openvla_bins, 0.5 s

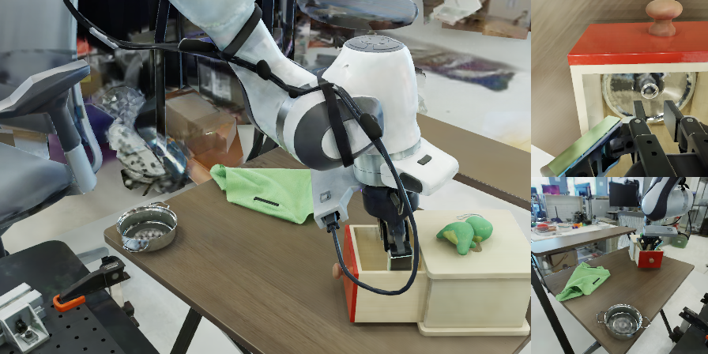R 188 135 941, 17 85 50, 0 -51 86, 25. Camera 649, 0 -86 -51

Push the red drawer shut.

120 95 108 128 132 122 72
